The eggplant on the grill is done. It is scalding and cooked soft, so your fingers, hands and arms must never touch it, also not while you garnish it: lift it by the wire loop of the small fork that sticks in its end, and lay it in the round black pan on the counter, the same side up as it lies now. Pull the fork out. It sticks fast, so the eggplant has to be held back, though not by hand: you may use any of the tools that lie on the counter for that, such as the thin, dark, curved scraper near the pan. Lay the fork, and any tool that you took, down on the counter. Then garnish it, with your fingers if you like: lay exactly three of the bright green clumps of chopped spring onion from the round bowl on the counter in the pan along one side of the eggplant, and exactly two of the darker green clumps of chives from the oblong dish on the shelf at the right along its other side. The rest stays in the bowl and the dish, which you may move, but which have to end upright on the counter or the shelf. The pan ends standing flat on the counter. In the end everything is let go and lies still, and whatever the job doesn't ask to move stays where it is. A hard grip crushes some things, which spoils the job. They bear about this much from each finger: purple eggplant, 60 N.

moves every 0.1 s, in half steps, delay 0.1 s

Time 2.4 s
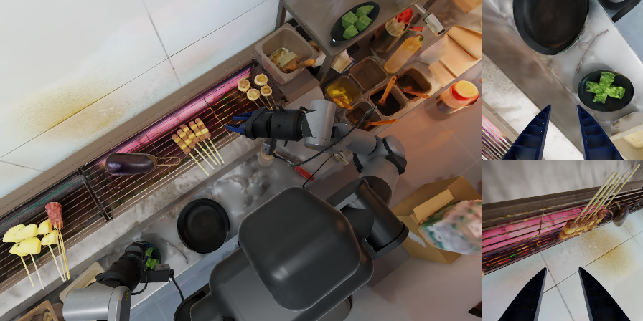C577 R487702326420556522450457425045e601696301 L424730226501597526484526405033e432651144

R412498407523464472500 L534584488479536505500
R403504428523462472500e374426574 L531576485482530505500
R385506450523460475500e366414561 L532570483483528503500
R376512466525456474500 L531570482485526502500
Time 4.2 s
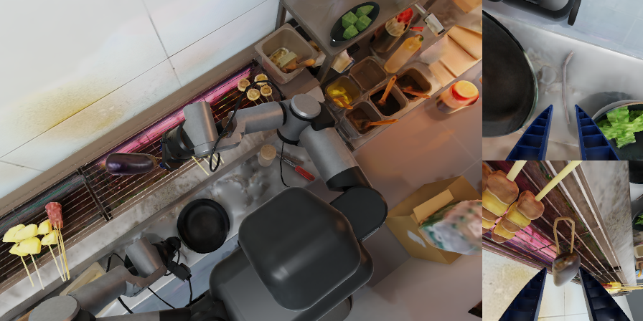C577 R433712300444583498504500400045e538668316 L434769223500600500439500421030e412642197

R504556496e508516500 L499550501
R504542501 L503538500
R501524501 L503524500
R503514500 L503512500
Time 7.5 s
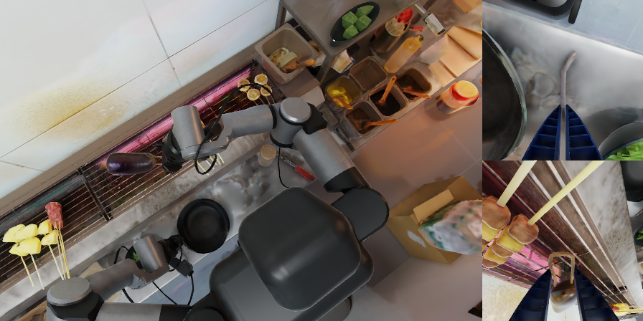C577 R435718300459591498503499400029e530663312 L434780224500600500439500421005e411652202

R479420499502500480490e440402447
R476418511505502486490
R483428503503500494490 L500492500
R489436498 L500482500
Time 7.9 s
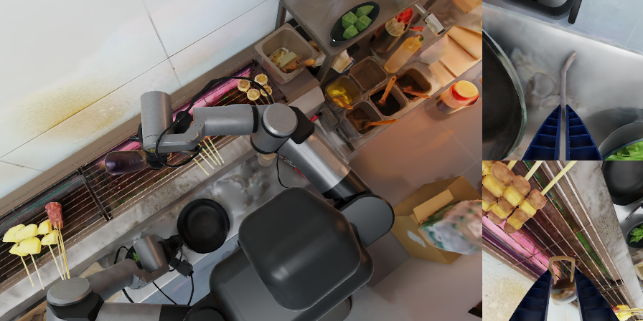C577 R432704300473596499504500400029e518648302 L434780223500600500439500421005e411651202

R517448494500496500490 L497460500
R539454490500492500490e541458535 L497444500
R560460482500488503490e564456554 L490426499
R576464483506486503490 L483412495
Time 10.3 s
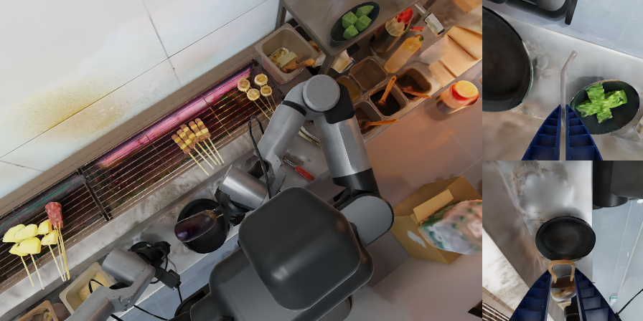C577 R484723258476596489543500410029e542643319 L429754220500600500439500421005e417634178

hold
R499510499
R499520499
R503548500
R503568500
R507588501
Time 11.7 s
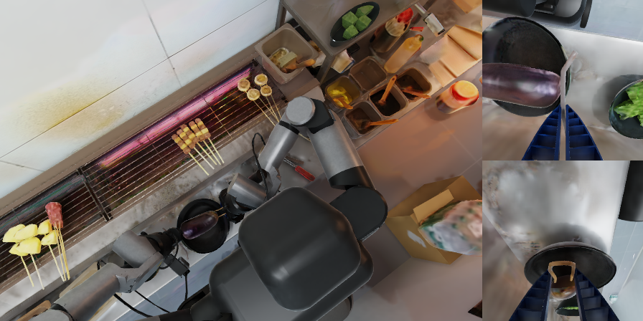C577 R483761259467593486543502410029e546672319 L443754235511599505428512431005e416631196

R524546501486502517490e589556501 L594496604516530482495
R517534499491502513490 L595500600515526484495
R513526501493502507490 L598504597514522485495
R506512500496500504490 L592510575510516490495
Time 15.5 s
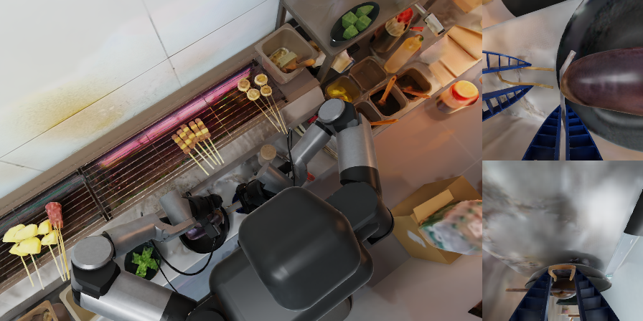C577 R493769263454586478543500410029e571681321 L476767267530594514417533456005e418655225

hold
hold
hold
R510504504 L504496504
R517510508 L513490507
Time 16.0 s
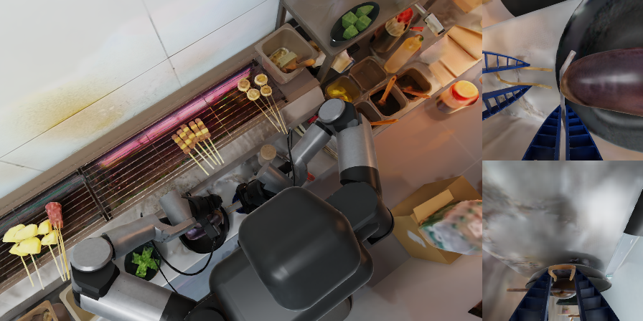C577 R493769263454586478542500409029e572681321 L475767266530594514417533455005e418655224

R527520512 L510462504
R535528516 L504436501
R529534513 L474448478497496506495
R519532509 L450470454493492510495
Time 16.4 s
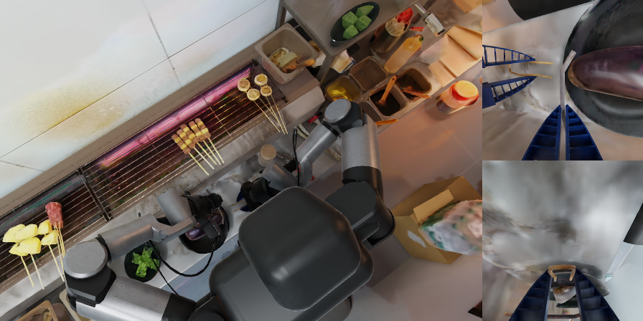C577 R498773265454586478543500410029e577681320 L475759266528595513417531454005e417651222

R510526504 L424488421491488513495
R504524501e514520488 L408494406488486516495
R503514500500500500517e512518490 L400498396486484517495
R500504500497502500517 L400498399489484517495
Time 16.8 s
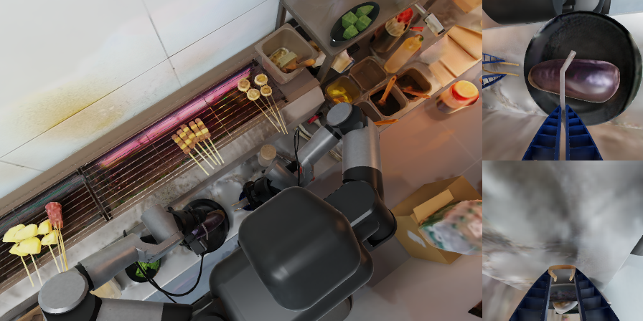C577 R500778266454586478543500410030e579684319 L458757249517598508419518445005e414644206

R500500503500500500514 L403500396489484517495
R502502504 L405500400491484519495
R504484504 L427526423492488514495
R509468505 L450550445495490509495
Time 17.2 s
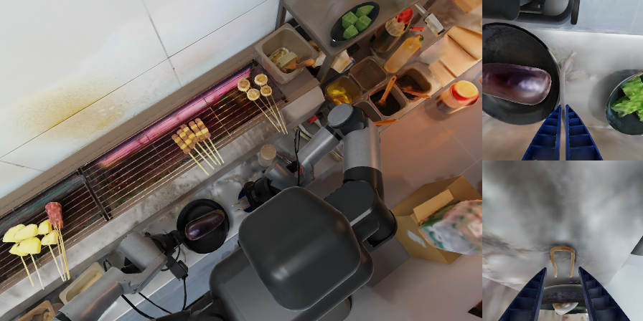C577 R500778266454586478542499409045e580683319 L437758229503600502424503435005e413642188

R516430515499506499500 L476574467496494504495
R522400523497510497500 L495590485
R513392545493520493500 L507574493
R505396562490530490500 L505552494
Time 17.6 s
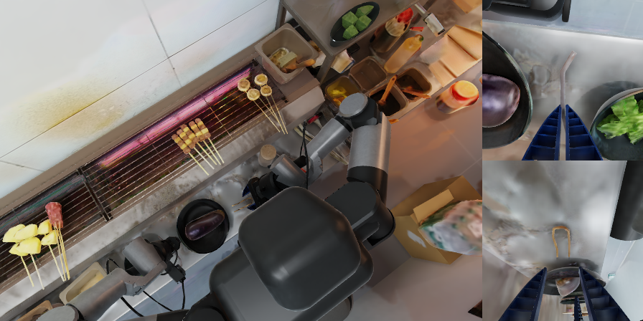C577 R504763269456587478536495407045e585672321 L432773223499600500426499432005e411648191

R496400581490536490500e537408502 L504532501
R493402584487540488500e537414496 L504524501
R497398582490542488500 L503512503501502499520
R503392576491542489500 L503504503501502499520
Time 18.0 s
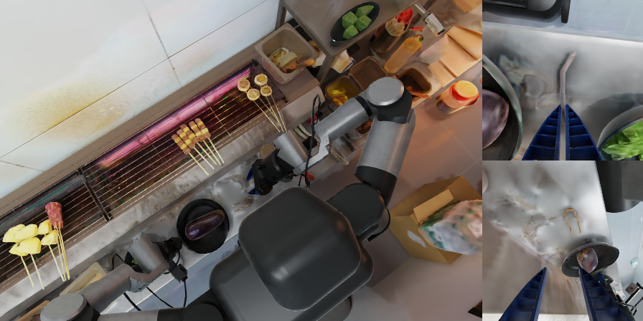C577 R506743283460589479508481402045e592653322 L432779223500600500426499433008e411653194

R518386566492542488500 L503480503500500500514
R529380565495544487500 L501460501
R545380561498544490500 L496428499501492499500
R559384557501544490500e573450439 L487406493501484499500
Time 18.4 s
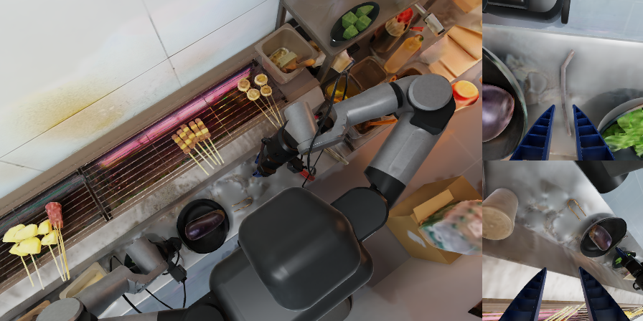C577 R512721295465592484474474407045e602638315 L432774222500600499427499432024e411650191

R573396563505542491500 L464428480501456501519
R577406569510540493500 L444460464501432501519
R581416581514536494500 L436486451501424501510
R580422591517530497500 L433498451501424501500
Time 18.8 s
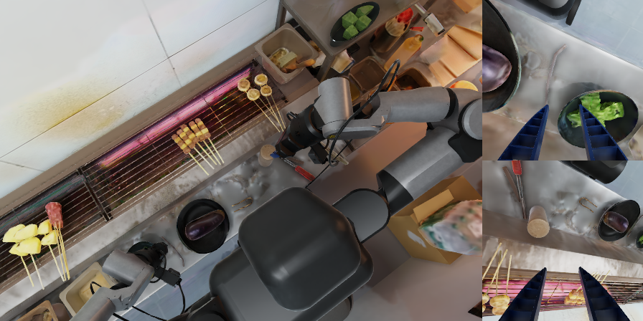C577 R528701307469595497446480418045e616629301 L424761216500600499456499410042e415642175

R581428595517528497500 L452502463500446500500
R582430593518526498500 L469502477500466500500
R581430592520524499500e525474433 L488500489500484500500
R584432592518526501500e516468436 L497500494
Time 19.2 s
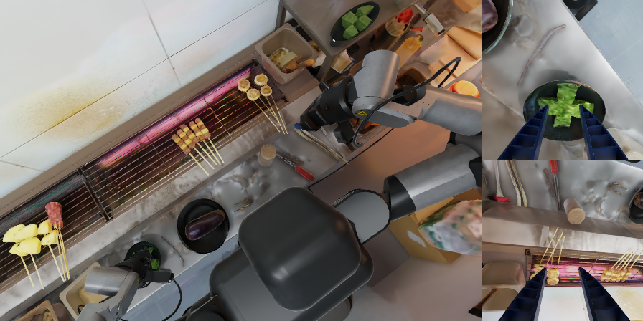C577 R545686326473595515432492427045e624626288 L415762210500600500489500401043e418641168

R588442596515526498500
R586446599516522501500
R580456605514518502500
R579468609513516504500e491480495
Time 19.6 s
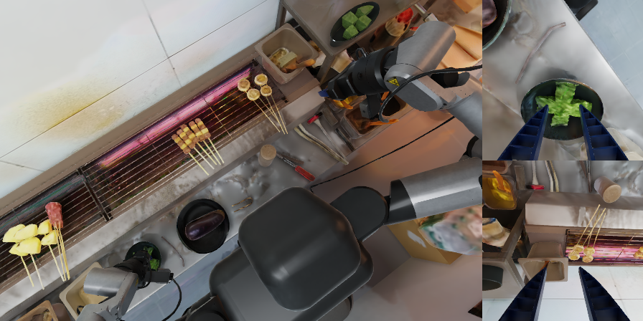C577 R562674347476592531422500438045e627622280 L415762210500600500491500400043e418641167

R572482616509512505500e485482513
R575490622507512504500
R565504624504506504500
R558512625503502506500
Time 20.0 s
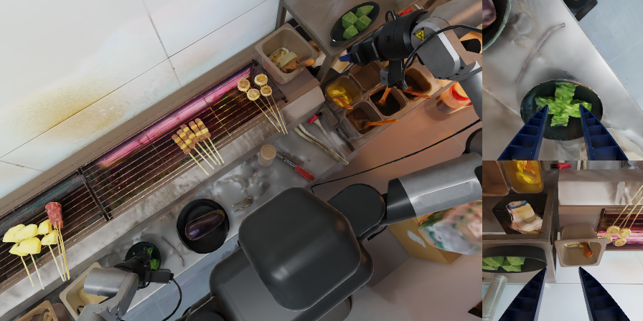C577 R576669371475589539418502443045e624622285 L415762209500600499491499400043e418641167

R551516619502502507500
R546516609500502506500
R531512578
R512506549500502506500
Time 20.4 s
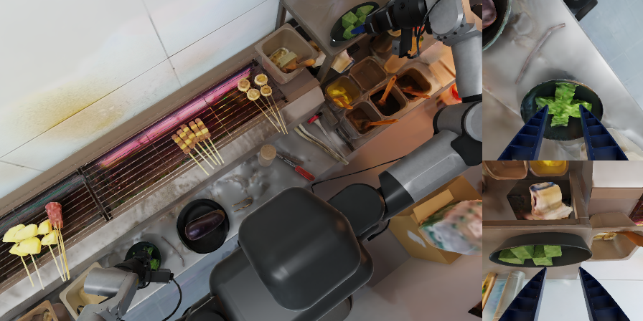C577 R587673394473588540418501443045e617629301 L415762209500600500491499400043e418641167

R504500523
R499498507
hold
hold
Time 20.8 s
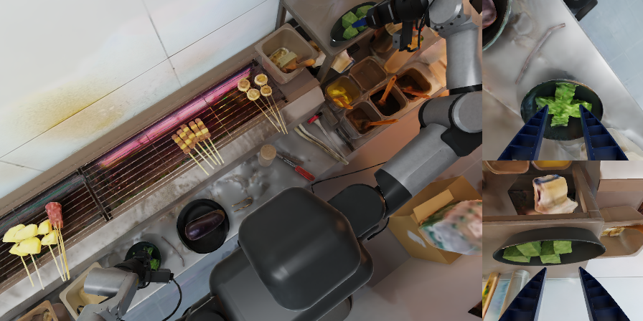C577 R588673398472587541418500443045e613632306 L415762209500600500491499400043e418641167

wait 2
R500516500501498501500 L500510500
R503532500 L500520500500502500500
R510558498497498497500 L500542497500506500500
R506568500497496497500 L500558494499508499500
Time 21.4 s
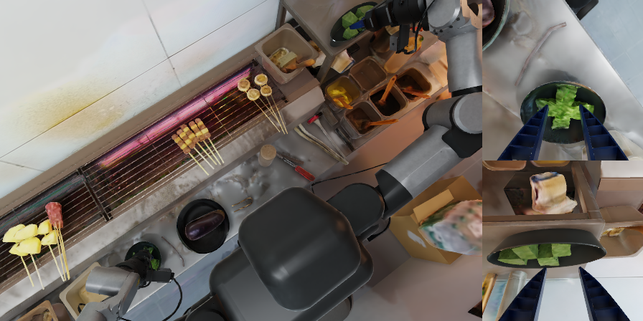C577 R587677399470586541419499442045e614632305 L415765210499600500489500401043e417642170

R504560501 L501554490499506499500
R506546500 L500546492
R503526500500500500467 L501536493
R503514500500500500467 L501528496
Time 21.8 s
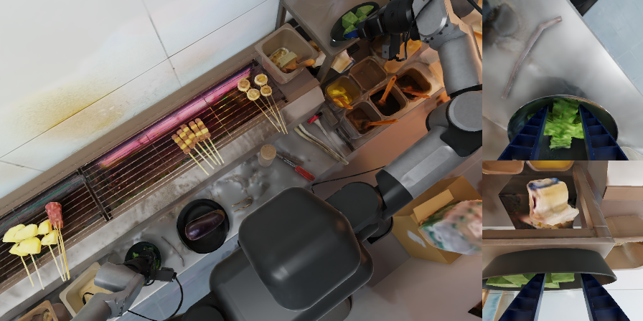C577 R587687399470586540419499441038e615633304 L415774210500600501486501401043e413646178

R503506500500500497481 L500518497499502499469
R501506499499500499491 L501510499499502499469
R501486499500500500491 L501506499500500500482
R501468499500500500491 L500504497500500500487
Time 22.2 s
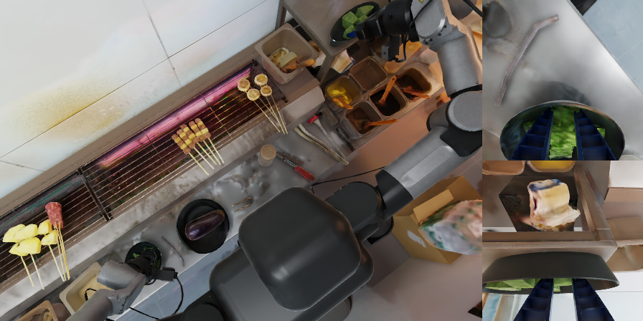C577 R588687399470587540420500441022e615633304 L415778209500600500485500401025e413648180

R500438500 L500488497499500499487
R499418499 L501472499499500499488
R497426500 L499444501
R494444500 L499426501
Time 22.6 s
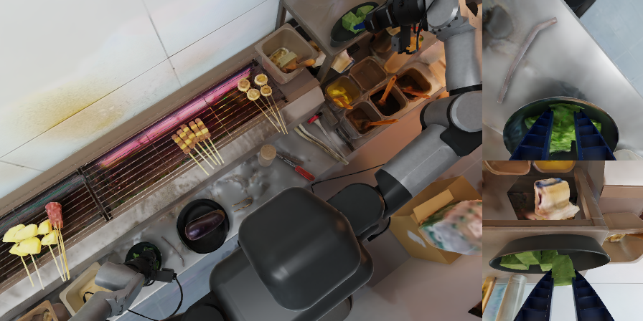C577 R589676399471587540419501441021e613633306 L415773209501600499485499401025e414646177

R496472499 L510434510501502501490
R494488500 L522444520501508501490
L554470534501524499490
L579490544500534497490
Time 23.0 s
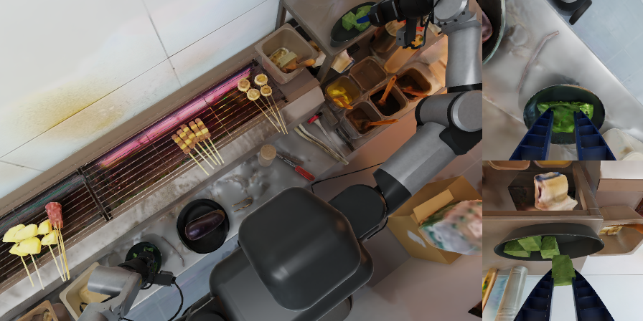C577 R588671398470587540420500441021e612632307 L419761210500600499479499402025e417641170

L606500550496546496490
L617502557494552495490
L621506561496554493490
L617510562496554493490
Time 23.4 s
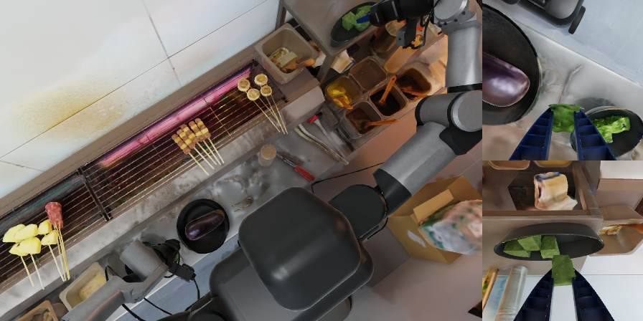C577 R588670398470586540420500441021e612632307 L440761221502600495450497414025e413643188

L621506558496554493490
L624502555496552493490
L612498544497546492490
L596496538498540493490
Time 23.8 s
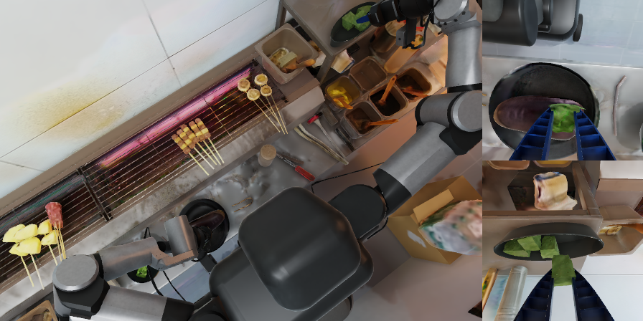C577 R588670398470586540420500441021e612632307 L465762232505599491421498438025e416649218

L563498526500528497490
L540498518500518497490
L516500509499508499490
L504500507
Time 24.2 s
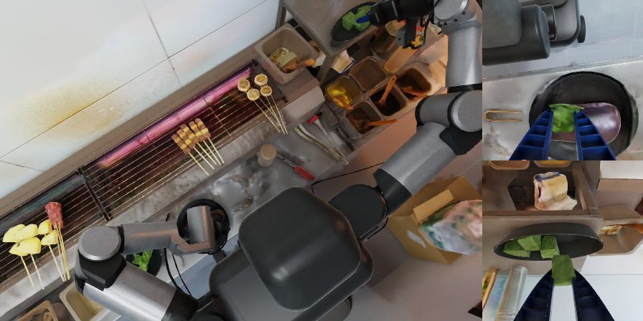C577 R588670398470586540420500441021e612632307 L477762236506599489411500454025e422651232

hold
Le497508497
Le497508497
hold
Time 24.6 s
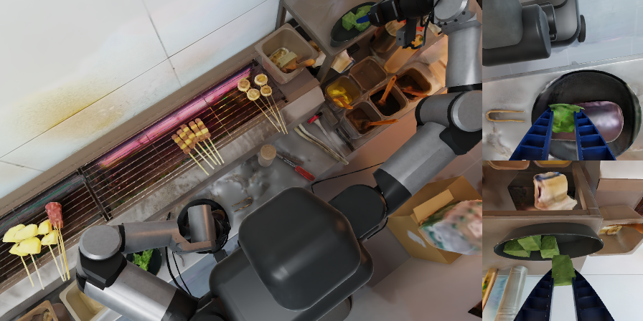C577 R588670398470586540420500441021e612632307 L477762237506599489411500455025e422652232

hold
hold
R492500485 L500510500
R486498468499502499490 L499520499
R481500433497502494490 L498536496500504500490
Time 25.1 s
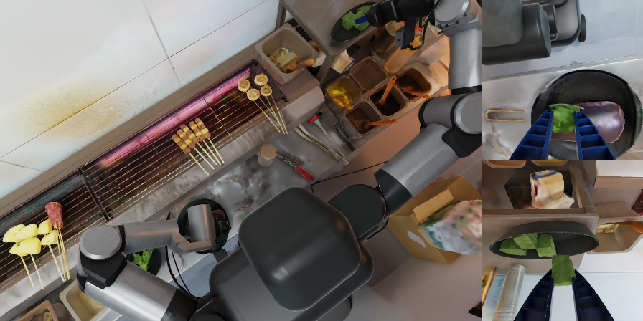C577 R587670396469586541419499441021e614630304 L477763238506599489411500454025e422654232

R467498406498502493490 L500548494e496558496
R460502381495502490490 L501548493e495562490
R450502369494502492490 L504544496500502500490
R442508369494498492490 L503534497
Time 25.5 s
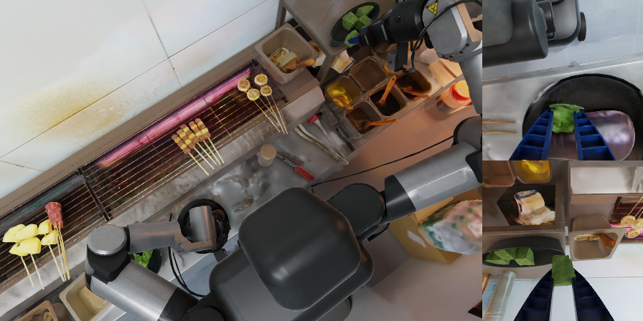C577 R579669376474588539417500444021e622623289 L477772237505599489410500456025e422662231

R435512374494492492490e505454428 L501528496
R428524381490488493490e494460445 L503518497499500499514e494532483
R431538384487488491490 L503510497499500499511e491530478
R423550389486482495490 L501504499500498500507
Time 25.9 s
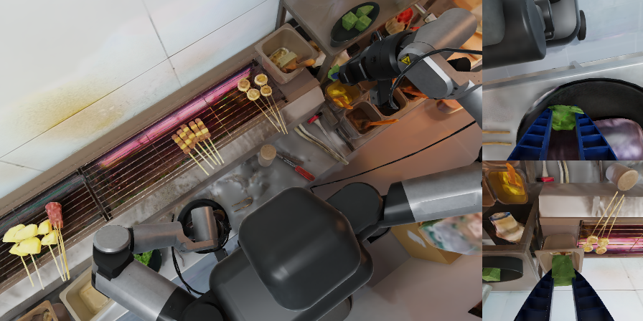C577 R564672350476591532420500441021e624616276 L477776237505599489410500457032e422668230

R417556395486478498490
R414562401482476499490 L501484501
R412566404480474501490 L503466500e488492483
R412570407482474502490e480514563 L499434501e482468478
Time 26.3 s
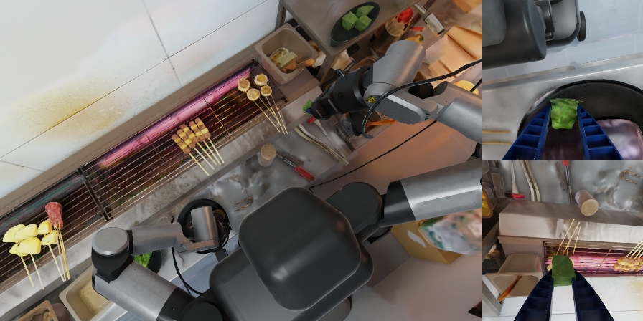C577 R547683329473595517429493430021e623616280 L477775237505599489410499456035e421668228

R413570405482472502490e474528577 L499410499
R413570405482476502490 L473430500503508500507
R408570408483478506490 L447460495506514500507
R399570414485482508490 L411488472506518500505
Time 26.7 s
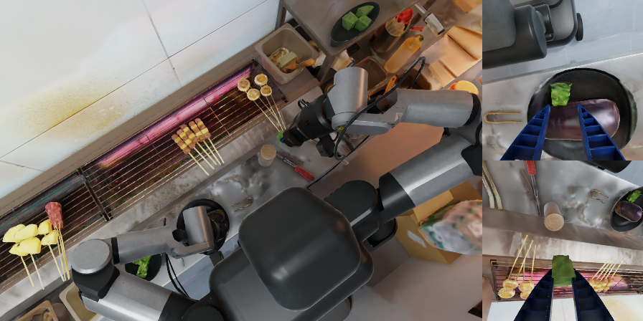C577 R529698311470595502441482421021e616626298 L473761236505599490408500460040e417658221

R391568420485488508490 L388504456506522500500
R387566419488494508490 L382504439504522501500
R394570420490500505490 L386500432504522501500
R402576414490504502490 L397500437503520503500
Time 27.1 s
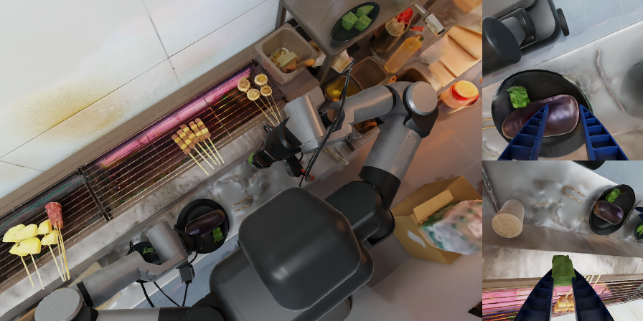C577 R507712297465593493444473422021e595653320 L451760227504600494402502479043e412649197

R411580411492510500490 L403500443503518503500
R412582413493516502490e363558503 L408500449504518501500
R411582414494520500490e362550486 L409502454504516501500
R408582425496520499490 L409504456503516503500
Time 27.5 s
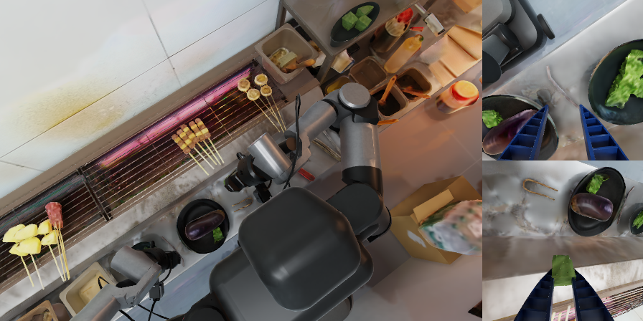C577 R487728281462592493435468431021e567669323 L431760216502600496400502496043e415643175

R403582428496520499490 L409506456503516503500
R403582431494522500490 L411506455503516503500
R401582433494522500490e392536434 L412506454503516503500
R410578435494522500490e403522434 L434504463501512501500
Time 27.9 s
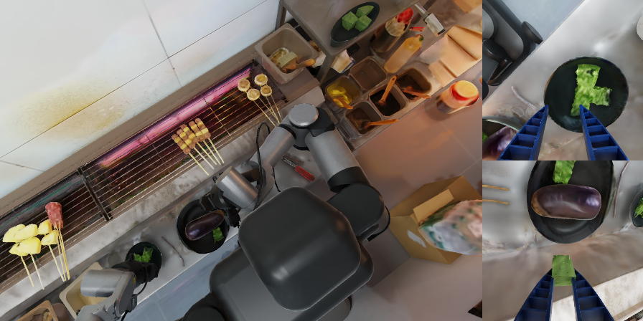C577 R466744267460591497424465445021e542681314 L413761208501600499401501511043e418641166

R412570448499520501490 L455502475501506501500
R439550460497512500490 L480502487
R464534474499508499490 L494502492
R483516489e478490485 L501502496
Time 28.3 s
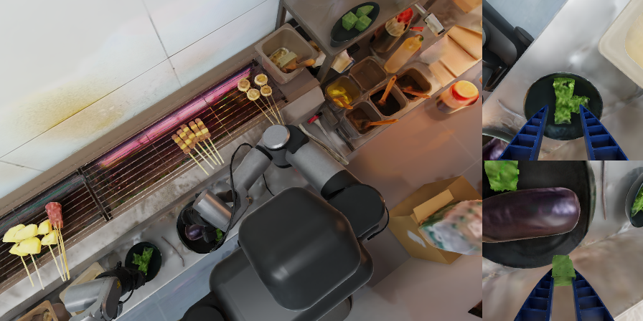C577 R451756257459591500419463455021e528685302 L404762204499600501401499515043e420641164

R496506493e487484499
L501500496
L503500497
hold
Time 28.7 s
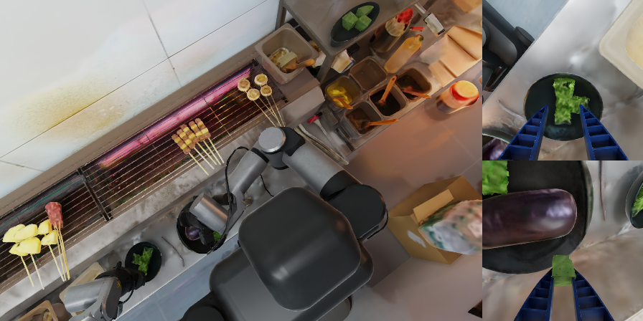C577 R450758256459591500418463456021e525684300 L405762204500600501401500515043e419641164

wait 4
R500512500 L500510497
R499522499499502501490 L498520496500502500500
R500542497 L500540492499504499500
R501556496497502500490e503516491 L500556489497506500500
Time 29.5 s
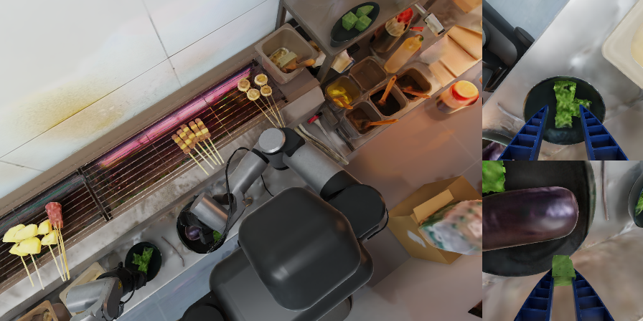C577 R449761257458591500418462457021e526686300 L405765203500600501401500516043e418642166

R504556496e503516491 L501554487
R501546499 L501546490
R501536496 L500536494
R503530497 L501528496
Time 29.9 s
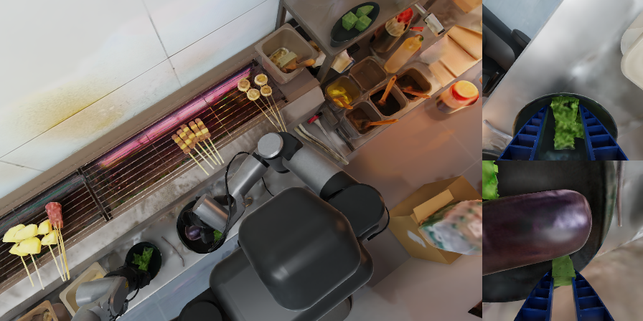C577 R449771256458591500418462458021e526689298 L405775202500600500402500518043e415646173

R503518497500500500515 L500518497500502500469
R503512497500500500515 L500510497500502500469
R501506496499500501510 L500506497500502500482
R501504496 L500504497500500500485
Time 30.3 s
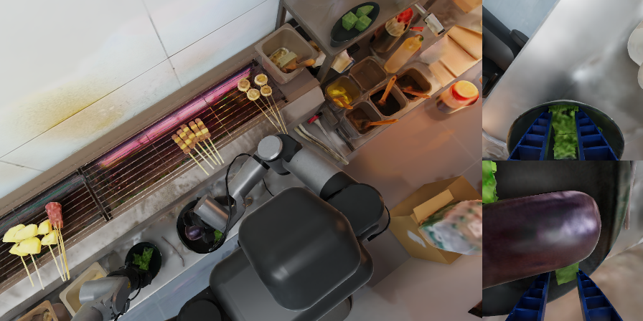C577 R449774256458591500418462458034e527690297 L405778202500600500402500519027e414647175

R503484497 L500488497499500499485
R501466499 L501472499499500499485
R500426500 L499444504
R503396503500498500500 L497426509
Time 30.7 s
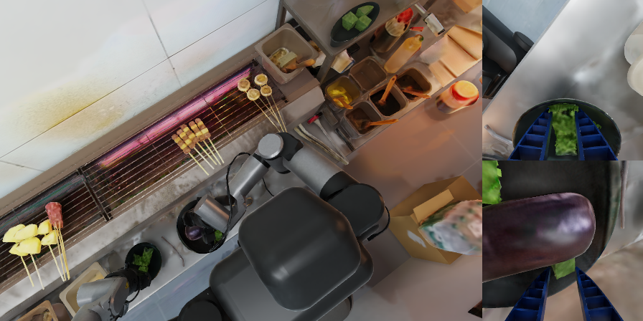C577 R450769256458591499417462459035e527688299 L405774200501600499402501519027e415646172

R528392520501490501500 L508432515501496501490
R555404538504482501500 L522444520501494501490
R582418552507478498500e564422578 L549470532500488500490
R594420558506474500500e582414579 L571490541499480499490
